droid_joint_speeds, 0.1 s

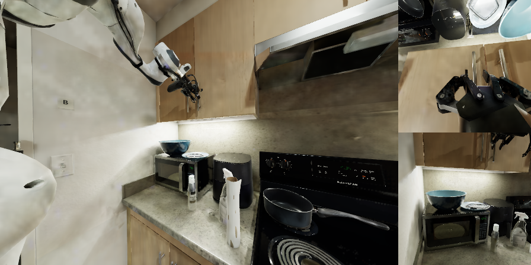R joints 10 -2 -4 -92 -31 138 40, 716 14 720, 77 -27 -58, 33 94 0, 48. Camera 10 -298 483, 92 38 0, 38 -92 -2

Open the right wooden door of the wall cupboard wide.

[-0.01, 0.07, 0.00, 0.08, 0.03, 0.00, -0.03, 0.45]
